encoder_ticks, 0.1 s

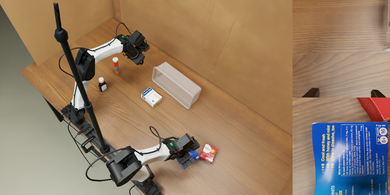R joints -16 65 29 -27 0 2, 246 -325 73, 47 -14 -87, -29 -96 -1, 97. L joints -3 115 103 -54 0 -2, 483 221 170, 41 -2 -91, -5 -100 0, 39. Camera -205 -472 1302, 39 36 -85, 68 -74 0
1865,2786,2375,1742,2048,2066,97,2010,3352,3216,1437,2043,2029,39

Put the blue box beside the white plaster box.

1862,2796,2379,1745,2059,2077,97,2010,3352,3216,1437,2043,2029,40
